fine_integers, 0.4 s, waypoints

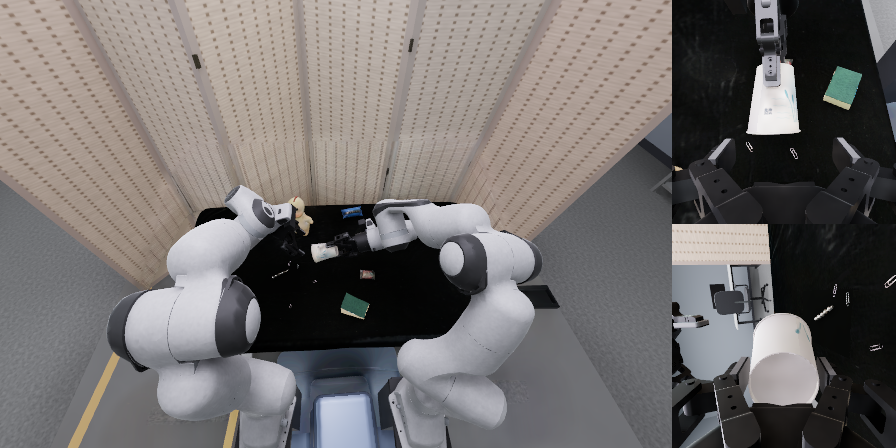R 487 36 198, -5 94 -34, -5 -35 -94, 59. L 469 146 267, 3 -56 -82, -100 -4 -1, 85. Camera -120 33 1109, 63 -1 -78, -1 -100 1
48674,3587,19761,-19229,88,805,5890,46937,14648,26710,19195,-18504,6011,8495

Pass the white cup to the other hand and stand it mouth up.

47224,4433,20770,-17020,-529,442,5940,47204,8001,23162,19384,-18194,6093,8493
